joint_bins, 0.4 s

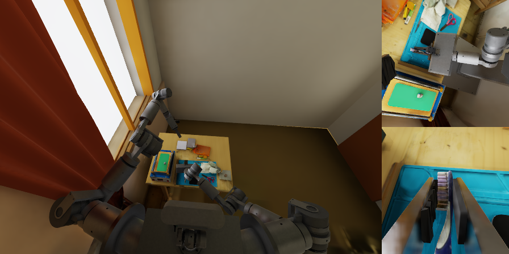R joints 136 -112 -112 -36 -35 56 51, 536 87 37, 71 14 -69, 14 -99 -6, 13. L joints -24 111 -41 34 -76 103 46, 571 138 418, -28 -45 -85, -81 -35 46, 96. Camera -103 4 1277, 65 4 -76, 8 -100 1

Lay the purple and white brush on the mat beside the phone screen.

131 130 117 135 135 126 136 0 128 128 128 128 128 128 128 255
